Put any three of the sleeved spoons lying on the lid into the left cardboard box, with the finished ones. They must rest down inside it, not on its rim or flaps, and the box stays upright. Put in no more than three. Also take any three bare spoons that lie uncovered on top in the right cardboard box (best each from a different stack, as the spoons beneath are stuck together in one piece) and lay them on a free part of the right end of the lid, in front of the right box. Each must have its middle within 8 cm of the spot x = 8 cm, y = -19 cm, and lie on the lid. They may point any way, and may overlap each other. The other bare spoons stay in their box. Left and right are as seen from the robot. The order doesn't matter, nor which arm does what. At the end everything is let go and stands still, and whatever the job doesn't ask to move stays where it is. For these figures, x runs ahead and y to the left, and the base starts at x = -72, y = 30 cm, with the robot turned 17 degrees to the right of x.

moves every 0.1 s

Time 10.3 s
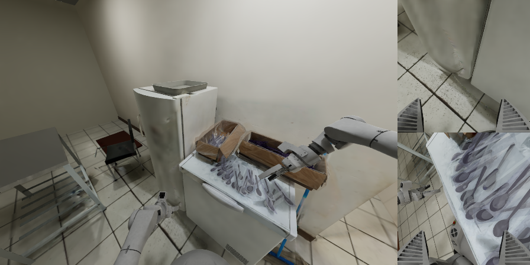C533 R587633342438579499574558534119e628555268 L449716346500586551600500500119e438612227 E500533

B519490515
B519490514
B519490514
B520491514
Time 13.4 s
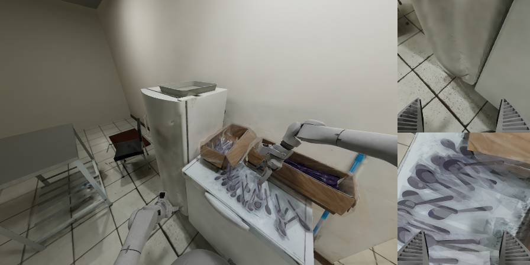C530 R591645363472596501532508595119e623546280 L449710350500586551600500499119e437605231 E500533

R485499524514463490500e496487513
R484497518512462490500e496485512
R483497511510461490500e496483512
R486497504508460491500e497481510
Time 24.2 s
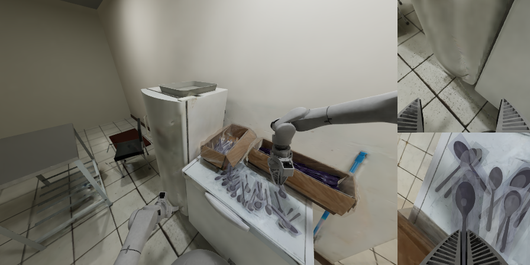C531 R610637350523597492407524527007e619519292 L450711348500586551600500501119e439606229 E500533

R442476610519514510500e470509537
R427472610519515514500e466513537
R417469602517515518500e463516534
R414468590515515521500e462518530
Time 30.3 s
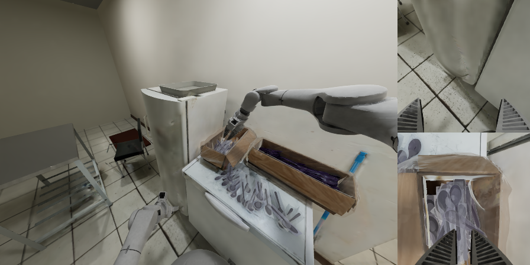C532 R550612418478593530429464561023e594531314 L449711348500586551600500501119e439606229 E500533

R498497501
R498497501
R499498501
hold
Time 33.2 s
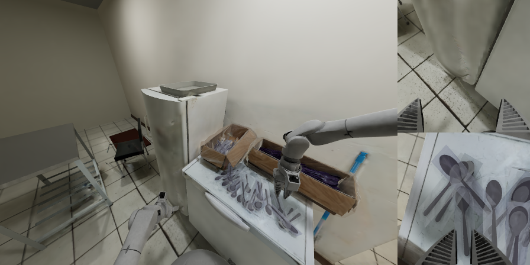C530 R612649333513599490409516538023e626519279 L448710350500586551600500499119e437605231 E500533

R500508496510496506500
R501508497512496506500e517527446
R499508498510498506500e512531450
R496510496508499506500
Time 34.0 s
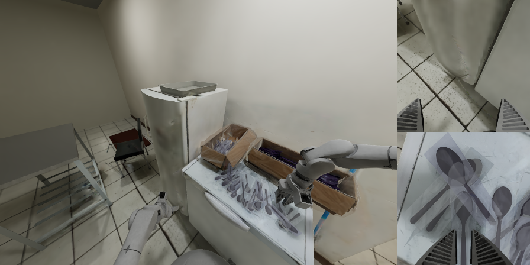C530 R612658330504600507406501533023e631531259 L449710350500586551600500499119e437605231 E500533

R503508502
R503506502
R502505503
R502506503
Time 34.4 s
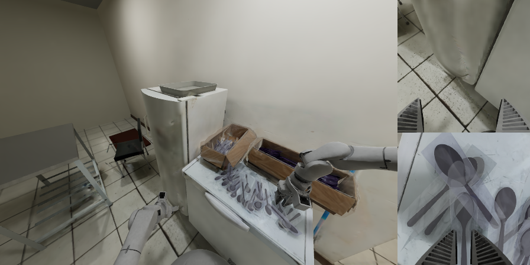C530 R612661330504600507406501533023e631530260 L449710350500586551600500499119e437605231 E500533

R502503503501500500495
R503501503501500500495
R502500503500501500494
R501499502500501500494
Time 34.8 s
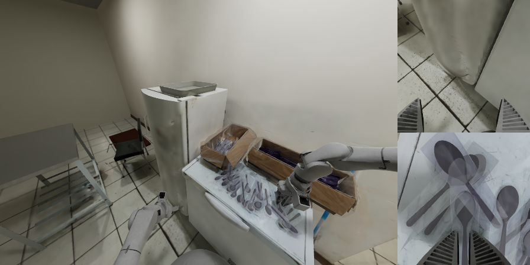C530 R612662331504600507406501533015e631530261 L449710350500586551600500499119e437605231 E500533

R501499502500500500494
R501499501500500500495
R500499501500500499495
R500499501500500500495
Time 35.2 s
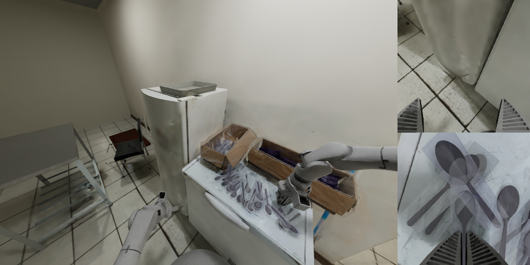C530 R613661331504600507406502533006e631530261 L449710350500586551600500499119e437605231 E500533

R500500502501500500495
R500500500500500500495
R500500500500500500495
R501496503501500500507
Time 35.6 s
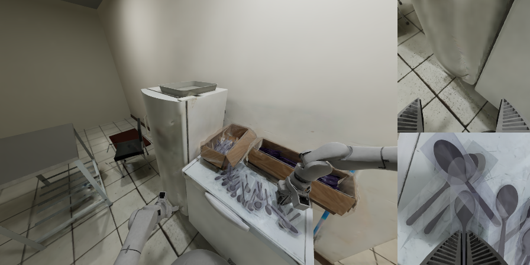C530 R612661331504600508406501533006e631530261 L449710350500586551600500499119e437605231 E500533

R502492506
R502488504
R501486501
R500491500
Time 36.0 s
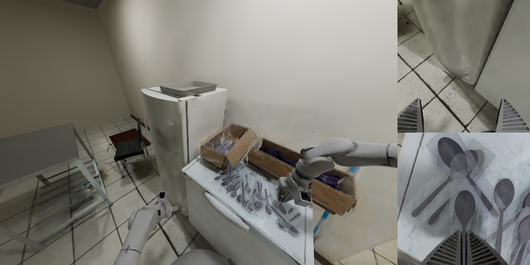C530 R613657333504600508406501533006e631530260 L449710350500586551600500499119e437605231 E500533

R497491499499500500500
R497488497497500499500
R498491499
R497491500497499499500
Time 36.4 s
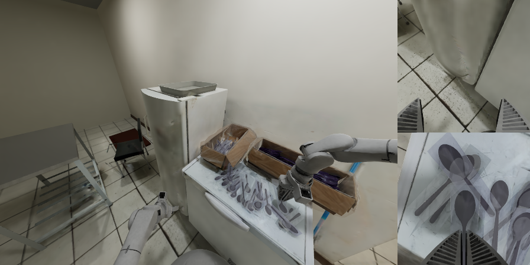C530 R612653332505600505406503533006e631528262 L449710350500586551600500499119e437605231 E500533

R494489498494499498500
R497493498495499498500
R497494496494499498500
R494492495491499497500
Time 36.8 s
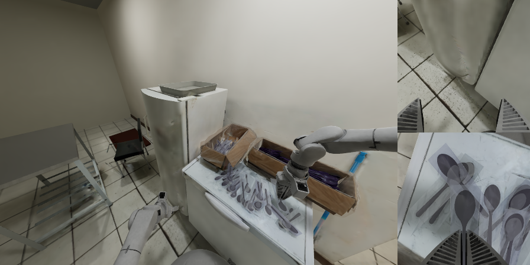C530 R609649332506600497406507533006e629523269 L449710350500586551600500499119e437605231 E500533

R497495497494498497500
R497496496494498497500
R493493494491499498500
R497495497494499498500
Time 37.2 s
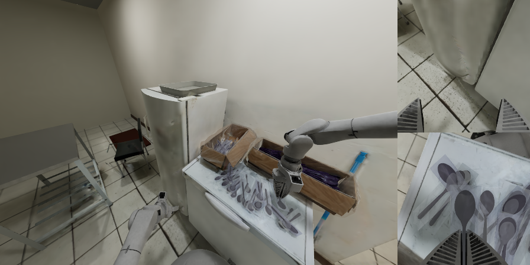C530 R607646332509599488406513531006e626520279 L448710350500586551600500499119e437605231 E500533

R502500497498499498500e498504504
R501501498e501505499
R500502496
R501501498
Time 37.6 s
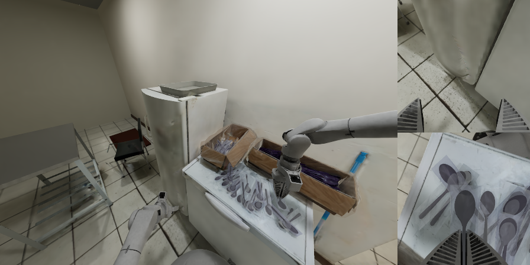C530 R607646331510599487406514531006e625520281 L449710350500586551600500499119e437605231 E500533

R501501498
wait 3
R495496519503502501500e496498508
R478482572512506502500e486492526
R448462635523512505500e471488547
R462473594516508503500e478492533
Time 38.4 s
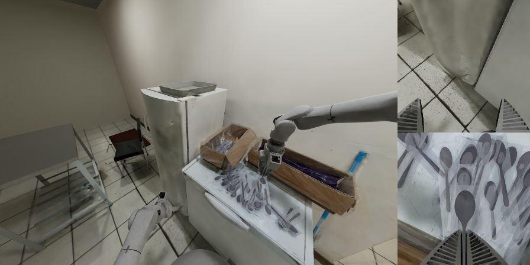C530 R595637364505600505409503541006e619517291 L448710350500586551600500500119e437605231 E500533

R443465600518508506500e470494536
R402444633524511514500e456495546
R430459591517506510500e467497532
R439470561512505509500e472501523
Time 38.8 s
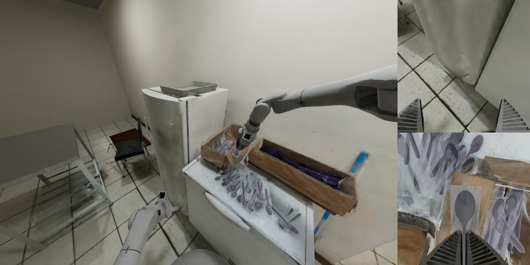C530 R566620403493595530415478549006e607516304 L449710350500586551600500499119e437605231 E500533

R441468555511505510500e474502519
R465480531506502505500e484501512
R494498506
R499499502
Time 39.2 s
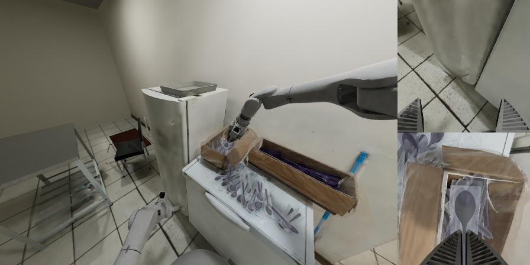C530 R555614413488592537418470549006e601516308 L449710350500586551600500499119e437605231 E500533

R499498502
R499498502
R499499502
hold
hold
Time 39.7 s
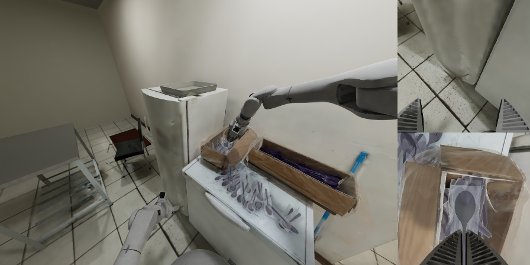C530 R554614414488592537418470549006e601516309 L449710350500586551600500499119e437605231 E500533

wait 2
R500505501499501499500
R500511503498502499500
R499515503497502498500
R499516502497502498500
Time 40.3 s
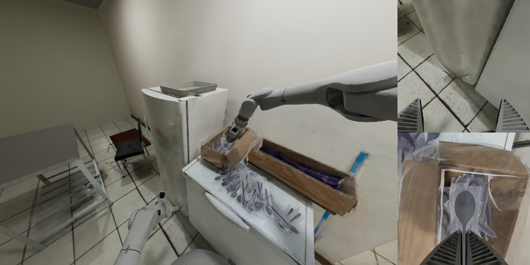C530 R555617415491593535420472553006e597519311 L449710350500586551600500499119e437605231 E500533

R497516501497501498500
R498516500497501498500
R497516500497502498500
R498516501497502498500
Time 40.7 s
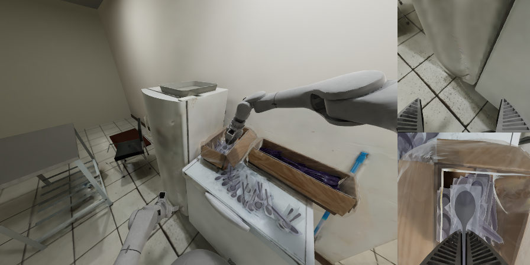C530 R555623417495595532421476557006e592523314 L449710350500586551600500499119e437605231 E500533

R498516502497501498500
R498516501496501498500
R497516500497501498500
R497515499
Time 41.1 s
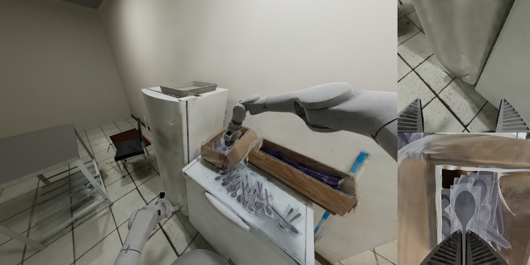C530 R555629418498596529422481559006e585529317 L449710350500586551600500499119e437605231 E500533

R498513498
R499511499
R500507499499500500518
R500503499499500500518
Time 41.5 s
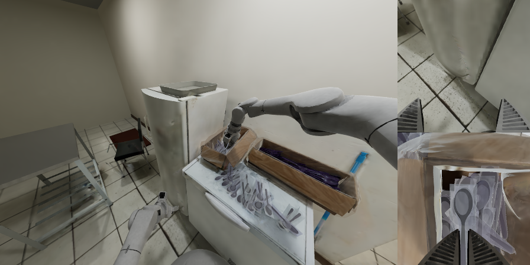C530 R555632418498596528422481560016e584531317 L449710350500586551600500499119e437605231 E500533

R499501498500499500511
R499501498
hold
R502499501
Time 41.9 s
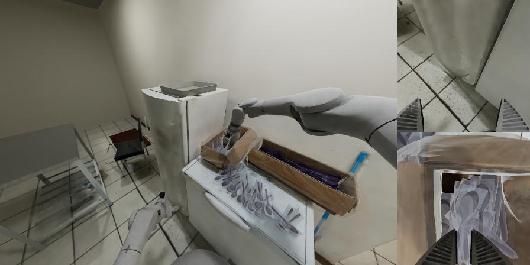C530 R554633417498596528422481559022e584531317 L449710350500586551600500499119e437605231 E500533

hold
R500494500
R500489500
R501486500
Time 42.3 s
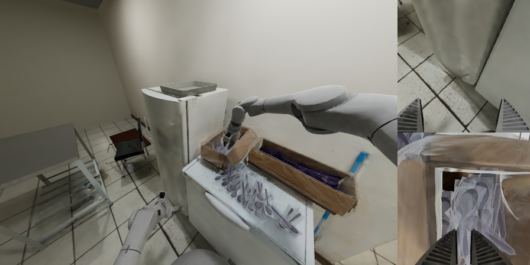C530 R554630417498596528422481559022e585530317 L449710350500586551600500499119e437605231 E500533

R500486499
R499485498501499502500
R499485497502498502500
R501485497503498502500
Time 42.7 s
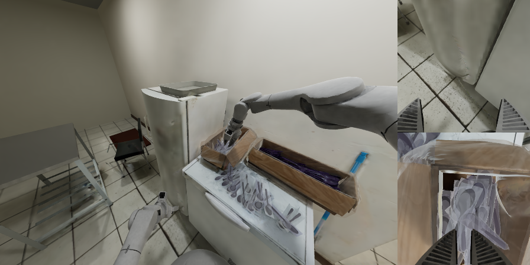C530 R554625416496595530421479557022e589525316 L449710350500586551600500499119e437605231 E500533

R501485497503498502500
R501485497503498502500
R501485497503498502500
R501485497503498503500
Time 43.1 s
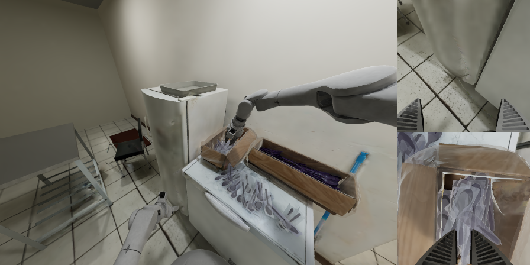C530 R554619415492594533420474553022e595520312 L449710350500586551600500499119e437605231 E500533

R501485498504498503500
R502486497503498502500
R501485496503498502500
R500491498
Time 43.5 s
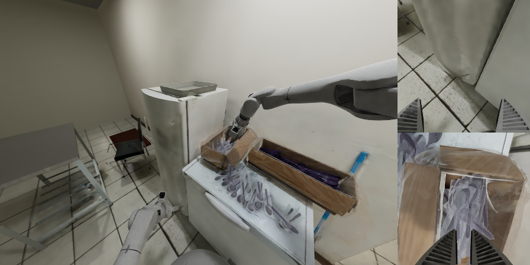C530 R554614413488592537419470550022e600516309 L449710350500586551600500499119e437605231 E500533

R501496500
hold
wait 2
R502502497500498499500e502499499
R510507489499495497500e506498496
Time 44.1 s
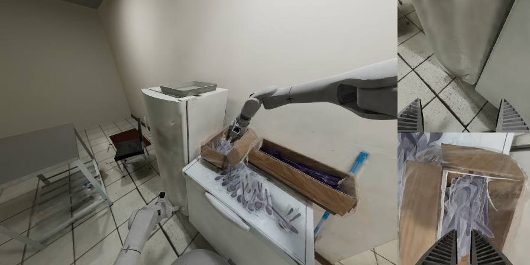C530 R556614413489592537418471548022e602516308 L449710350500586551600500499119e437605231 E500533

R518513477498490494500e511497491
R526519465497486491500e517496487
R532525452495483490500e521495483
R536530439492480490500e523495479
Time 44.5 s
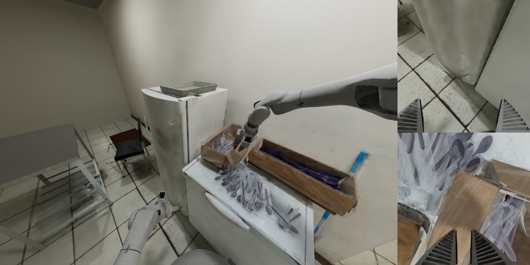C530 R569624397495595530406485530022e609515302 L449710350500586551600500499119e437605231 E500533

R538531428490478490500e524496476
R539532418489477491500e525497473
R538531411487477492500e525499471
R534527408486478493500e522501471
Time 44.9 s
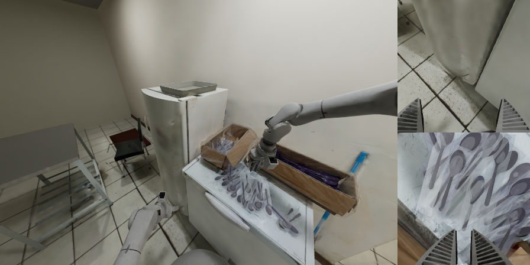C530 R587638363502599513400503498022e618514291 L448710350500586551600500499119e437605231 E500533

R531523409485480495500e520503472
R526519414486481496500e517504473
R522514424488483497500e514504476
R515509438490486498500e511504480
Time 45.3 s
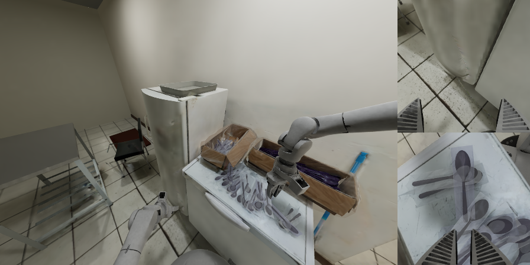C530 R598646330508600496404507471022e625515281 L448710350500586551600500499119e437605231 E500533

R510505455493490499500e507504485
R505503473495494500500e504503491
R500500489498498500500e501502497
R499500497
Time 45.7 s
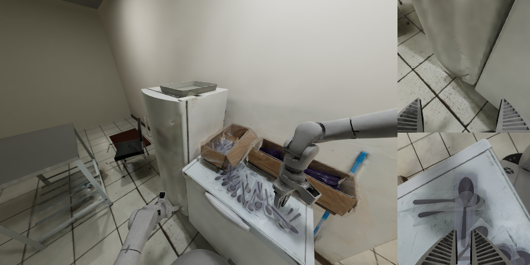C530 R601647321509599491407506464022e626516278 L448710350500586551600500499119e437605231 E500533

R499500498
hold
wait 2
R501504496502501502500
R503508493504501504500
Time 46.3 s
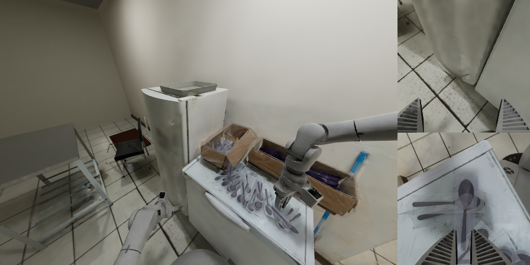C530 R602649319508599492407505464022e628518274 L448710350500586551600500499119e437605231 E500533

R502509494506502506500
R500509496506502507500e510529457
R498509497505502505500
R498511495503502504500
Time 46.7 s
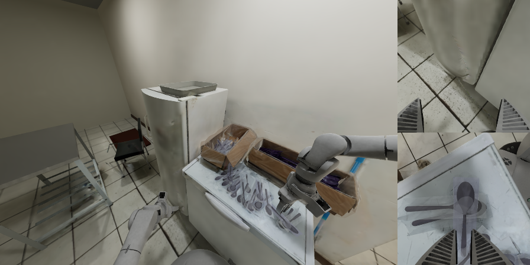C530 R603653317502600500406501467022e631527261 L448710350500586551600500499119e437605231 E500533

R499512497
R499512499
R501512500
R501510501
